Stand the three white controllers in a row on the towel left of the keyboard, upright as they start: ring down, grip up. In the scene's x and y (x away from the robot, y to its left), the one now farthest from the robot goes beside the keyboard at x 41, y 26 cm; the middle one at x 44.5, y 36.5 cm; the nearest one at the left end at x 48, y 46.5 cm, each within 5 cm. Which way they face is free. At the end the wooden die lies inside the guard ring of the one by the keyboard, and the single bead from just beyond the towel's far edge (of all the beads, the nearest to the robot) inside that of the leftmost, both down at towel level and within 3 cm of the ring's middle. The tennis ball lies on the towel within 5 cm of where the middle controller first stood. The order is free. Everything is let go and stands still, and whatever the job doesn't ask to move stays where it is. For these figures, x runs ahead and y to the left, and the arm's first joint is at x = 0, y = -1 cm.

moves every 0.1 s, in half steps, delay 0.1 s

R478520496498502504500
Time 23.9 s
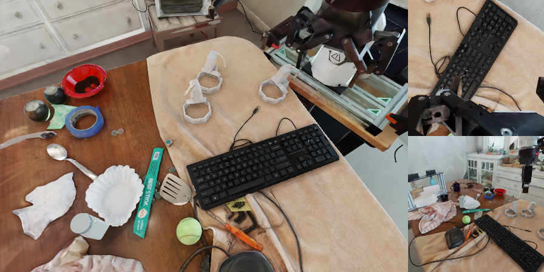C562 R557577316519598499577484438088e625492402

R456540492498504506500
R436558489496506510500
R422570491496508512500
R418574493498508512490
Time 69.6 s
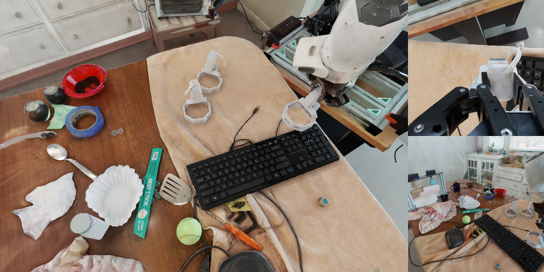C562 R582621338526592529543516411028e623492400

R541490386502502492490
R543490384502502492490
R543490384500504492490
R543492384500504490490
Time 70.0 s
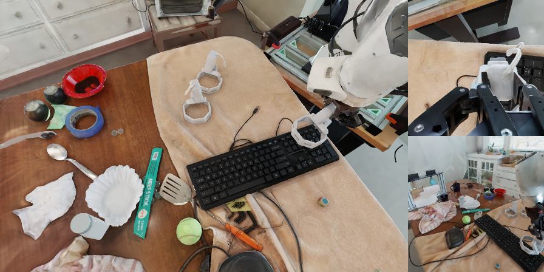C562 R587621324526592529543516411028e619492392

R543492386500502490490
R543492386502502492490
R543492386502502492490
R547490384502502492490
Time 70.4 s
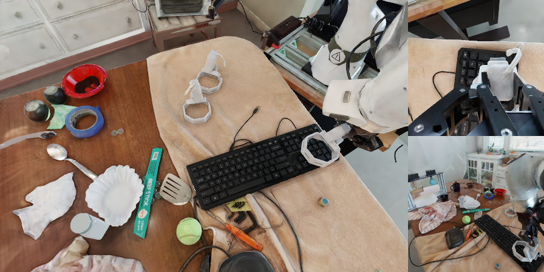C562 R592621308526592528543515411028e615494382

R547490384502502490490
R547488386502502490490
R549488388504502490490
R549488390504502490490
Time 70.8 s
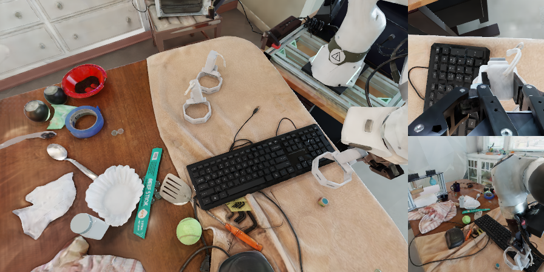C562 R595621295526593527542514411028e613496374

R551488392504502490490
R551488392504502490490
R551486392504502490490
R551486392506502490490
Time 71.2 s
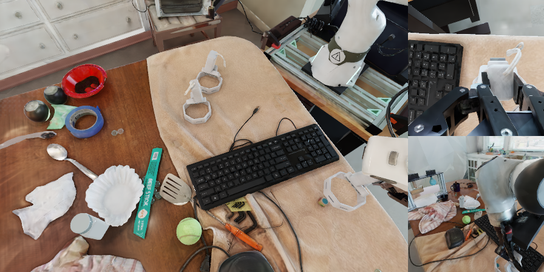C562 R600622279527593526542513410028e610501363

R551486390506502488490
R551488390506502488490
R551488390504502490490
R551488390504502490490
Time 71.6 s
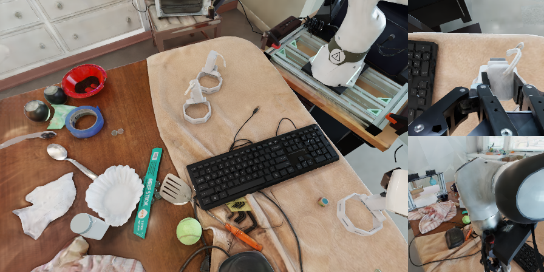C562 R604621267528592526541513410028e608506355

R553488392504502490490
R553488392506500490490
R553492392506500490490
R553498392506500492490
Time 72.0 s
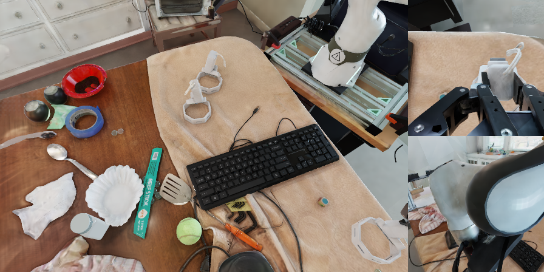C562 R609621253529592525541512409028e607513346

R551502394506500492490
R545522412506500494490
R537536432506498494490
R528542452506498494490
